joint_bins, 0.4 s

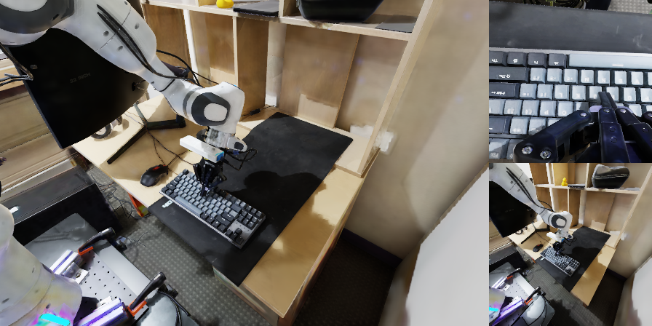R joints 22 36 -29 -114 15 115 -17, 455 -53 57, -50 1 -86, 1 100 1, 0. Camera 104 -475 643, 61 44 -65, 58 -81 -1

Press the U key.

127 132 129 129 130 130 127 0
